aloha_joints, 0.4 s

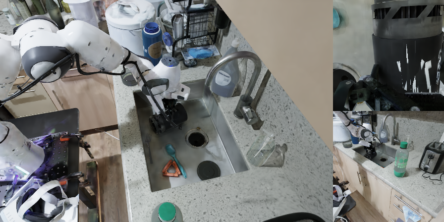R joints 5 43 3 -99 -4 142 -3, 660 93 -75, 0 0 -100, -21 98 0, 88. Camera 472 -564 822, 16 60 -79, 97 -25 0
[0.092, 0.750, 0.046, -1.730, -0.072, 2.482, -0.049, 1.00]

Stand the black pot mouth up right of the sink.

[0.091, 0.775, 0.047, -1.709, -0.065, 2.482, -0.061, 1.00]
